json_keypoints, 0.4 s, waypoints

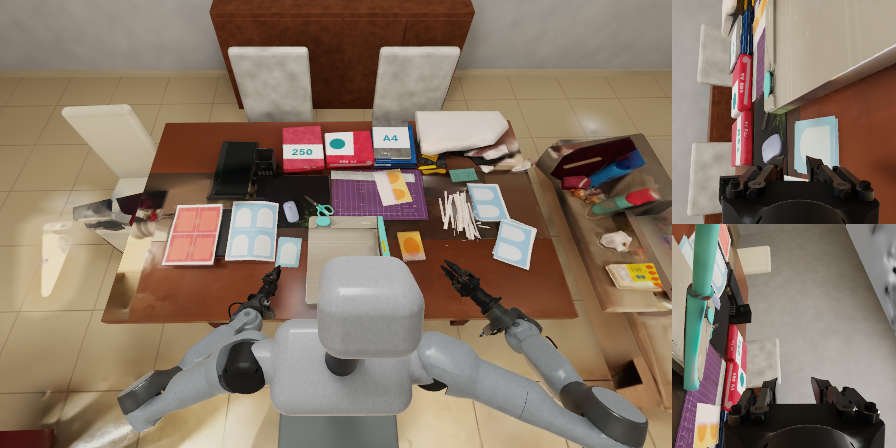R 326 -353 340, 77 64 -2, 7 -4 100, 40. L 409 238 101, 87 -27 -41, -43 2 -90, 26. Camera -114 13 1398, 49 0 -87, 0 -100 0
{"right": {"points": [233.9, -429.7, 342.3, 324.1, -351.5, 309.7, 328.0, -354.1, 369.4]}, "left": {"points": [304.2, 270.9, 150.6, 398.8, 238.8, 80.3, 418.3, 238.1, 121.6]}}

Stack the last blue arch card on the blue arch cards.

{"right": {"points": [233.9, -429.5, 342.4, 324.1, -351.4, 309.5, 328.1, -354.0, 369.7]}, "left": {"points": [304.2, 269.9, 152.5, 398.8, 237.8, 82.1, 418.5, 237.1, 124.1]}}
